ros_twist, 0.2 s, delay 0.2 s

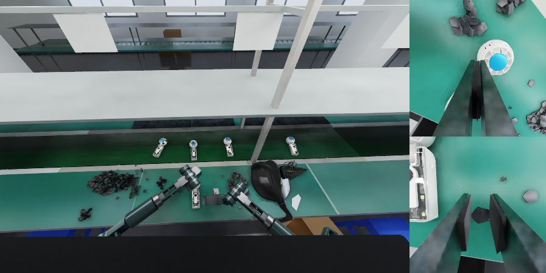R 401 -51 61, 34 17 -93, 8 -99 -15, 17. L 475 87 105, 24 2 -97, 63 -76 14, 0. Base. Camera 106 -1 894, 69 0 -72, 0 -100 0

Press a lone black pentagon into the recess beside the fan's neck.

right_twist: {linear: {x: 0.016, y: 0.031, z: 0.010}, angular: {x: 0.17, y: -0.42, z: 0.20}}
right_gripper: {position: 0.012}
left_twist: {linear: {x: 0.017, y: 0.001, z: -0.019}, angular: {x: 0.04, y: -0.01, z: -0.01}}
left_gripper: {position: 0.000}
cmd_vel: {linear: {x: 0.000, y: 0.000}, angular: {z: 0.00}}
